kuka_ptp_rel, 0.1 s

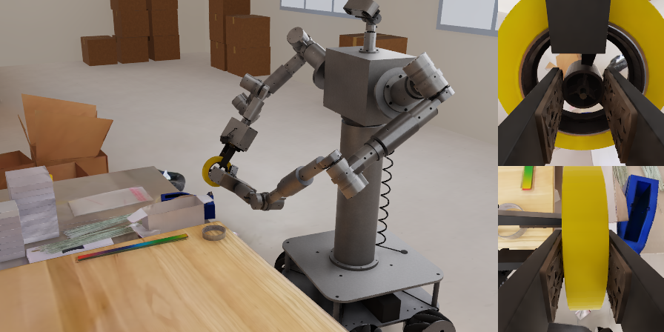R joints 135 -86 -116 -111 19 104 52, 440 -150 249, 57 6 -82, 10 -100 0, 22. L joints 29 87 2 -65 -57 -38 24, 458 -132 217, 11 -99 -2, -82 -8 -57, 25. Camera 980 1615 908, -32 -88 -34, -94 34 0

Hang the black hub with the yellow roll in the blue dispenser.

R: GRIP(11.2)
L: GRIP(17.9)
